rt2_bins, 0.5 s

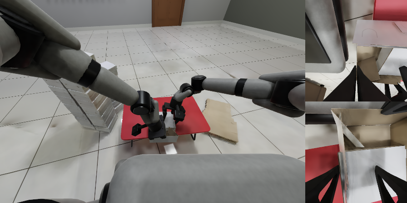R 395 -38 54, -35 22 -91, 8 98 20, 66. L 300 13 73, -1 -34 -94, 100 0 -2, 1. Base. Camera 63 60 542, 70 -1 -71, -1 -100 0

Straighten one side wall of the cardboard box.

0 128 128 127 128 128 128 67 128 128 128 128 128 128 255 128 128 128
